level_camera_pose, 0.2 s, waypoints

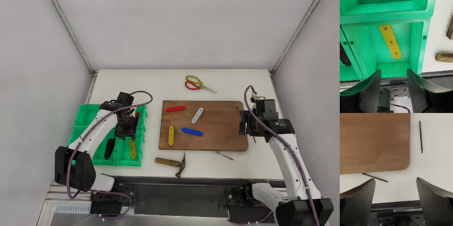R 320 793 389, 6 83 55, 100 -1 -9, 70. L -217 856 392, 4 99 16, 100 -2 -8, 42. Camera 975, -3 85 52, 100 3 0
R580698347506583555600499491070 L446714348504599516600498492042

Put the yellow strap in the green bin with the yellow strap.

R582700348502583555600499497070 L456712352505598521600496496043
